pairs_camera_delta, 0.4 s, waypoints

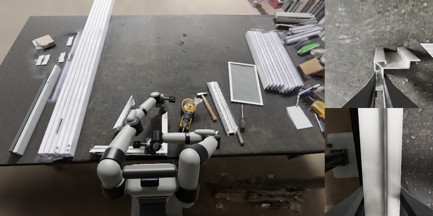R -92 276 1164, -27 49 83, 2 -86 51, 37. L -5 -19 1341, 16 41 90, -2 91 -41, 9. Camera 1194, 1 -52 -85

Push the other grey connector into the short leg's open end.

R: position x=+0 y=+0 z=+0 rotation rx=+0.1 ry=+0.0 rz=-0.1 grip=-37 | L: position x=+1 y=+1 z=-6 rotation rx=+0.7 ry=+0.5 rz=+0.2 grip=-9
